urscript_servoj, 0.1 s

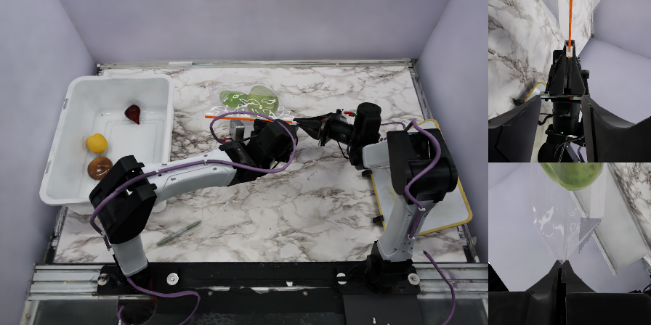R joints 4 109 44 49 -51 105, 403 -124 150, 55 82 -17, -48 15 -86, 2. L joints -58 101 72 -9 -31 -116, 328 -88 192, 80 -28 -53, 51 -12 85, 44. Camera -195 16 970, 50 2 -87, 0 -100 -2
servoj([0.0676, 1.8986, 0.7645, 0.8607, -0.8876, 1.8410]) # right
rq_move(250) # right
servoj([-1.0041, 1.7633, 1.2595, -0.1635, -0.5436, -2.0206]) # left
rq_move(134) # left

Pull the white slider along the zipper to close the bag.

servoj([0.0716, 1.8994, 0.7645, 0.8695, -0.8802, 1.8422]) # right
rq_move(255) # right
servoj([-0.9941, 1.7613, 1.2624, -0.1710, -0.5831, -2.0294]) # left
rq_move(132) # left
